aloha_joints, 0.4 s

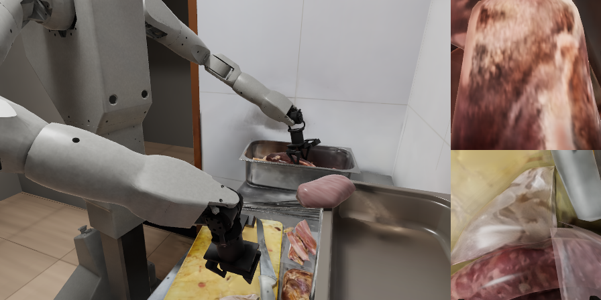R joints -50 -37 82 73 -2 -20 53, 594 -136 155, 2 27 -96, 99 12 6, 60. L joints 11 62 -34 -60 43 39 28, 490 667 133, 25 -4 -97, -17 -99 0, 89. Torso joints -37. Base. Head 7 63. Camera 834 -573 640, -49 80 -34, 85 53 0
[0.198, 1.087, -0.591, -1.042, 0.746, 0.676, 0.482, 0.99, -0.881, -0.653, 1.431, 1.268, -0.026, -0.350, 0.923, 0.67, -0.037, 0.000, 0.000, 0.000, 0.123, 1.104]

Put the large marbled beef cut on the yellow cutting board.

[0.256, 1.033, -0.622, -0.951, 0.702, 0.641, 0.513, 1.00, -0.864, -0.781, 1.393, 1.405, -0.088, -0.459, 0.927, 0.68, -0.037, 0.000, 0.000, 0.000, 0.123, 1.104]
